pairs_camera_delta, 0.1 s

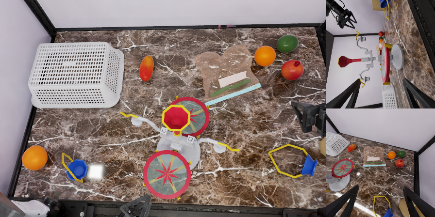R 356 -20 593, -19 -46 86, 96 -29 6, 95. L -45 258 690, 66 -65 37, -1 49 87, 87. Camera 850, -7 -41 -91

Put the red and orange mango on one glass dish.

R: position x=+0 y=+0 z=+0 grip=+1 | L: position x=+10 y=-4 z=-19 rotation rx=-7.5 ry=+8.4 rz=-6.5 grip=+1
